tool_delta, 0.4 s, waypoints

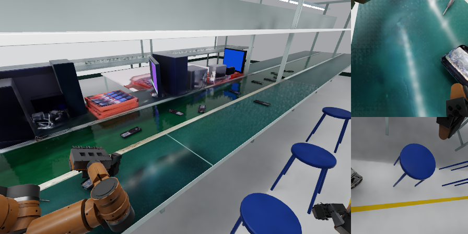R 555 571 358, 1 83 56, -100 0 2, 150, tips -94 -46 167, -184 -207 116, -161 -231 111, -38 -91 42, -19 -109 35. L -349 567 520, -12 98 -15, -94 -6 35, 50, tips -92 73 150, -114 136 145, -79 142 148, -37 91 43, -18 109 35. Base. Camera 600, 0 47 89, 100 1 0

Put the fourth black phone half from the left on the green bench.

R500500500t500500500i500500500m501500501r500500500l500500500 L499500505500500500498t500500500i500500501m500500500r500500500l500500500
